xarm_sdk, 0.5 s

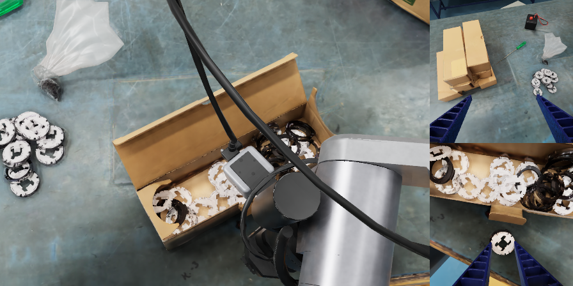R 254 -238 29, 23 13 -96, 54 -84 2, 36. L 340 324 262, 77 -21 -60, -25 -97 1, 103. Camera 103 -147 727, 38 -4 -92, -13 -99 -1
right.set_servo_cartesian([254.4, -237.8, 28.6, 179.0, -15.2, 33.1])
right.set_gripper_position(297)
left.set_servo_cartesian([339.6, 324.5, 262.1, 178.9, -53.0, -13.8])
left.set_gripper_position(850)

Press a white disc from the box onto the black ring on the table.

right.set_servo_cartesian([251.1, -237.2, 16.9, 179.3, -14.9, 33.2])
right.set_gripper_position(394)
